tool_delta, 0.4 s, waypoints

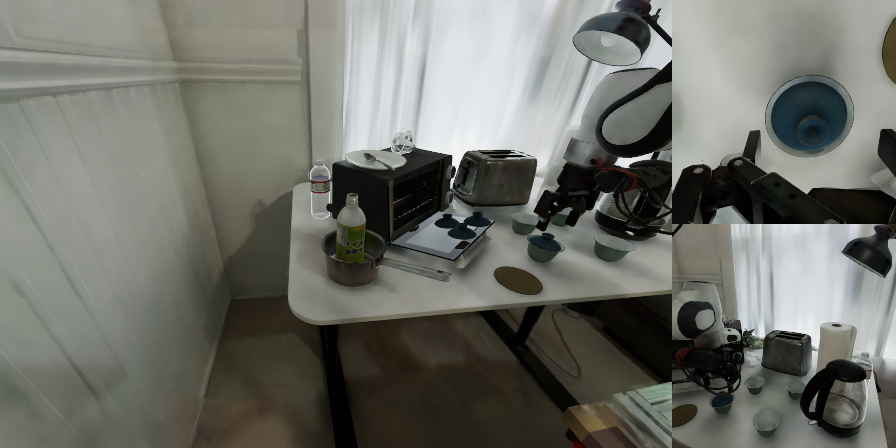R 550 333 596, 1 100 4, -97 2 -25, 83. Camera 433, 1 48 88, 100 -1 0

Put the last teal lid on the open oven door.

R496499522499498499501
